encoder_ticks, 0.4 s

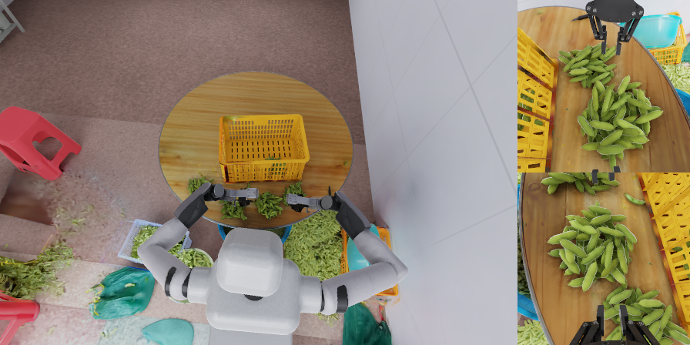R joints 46 60 -64 -97 18 13 44, 457 -143 82, 29 57 -77, 95 -7 31, 18. L joints -31 40 45 -100 4 28 -55, 458 60 83, 30 -57 -77, -95 -7 -31, 18. Camera -107 -1 1309, 51 2 -86, 9 -100 2
2574,2733,1317,949,2254,2201,2546,18,1691,2508,2556,914,2090,2365,1427,18

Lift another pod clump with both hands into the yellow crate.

2572,2730,1316,933,2254,2216,2537,18,1702,2524,2548,904,2083,2358,1427,18
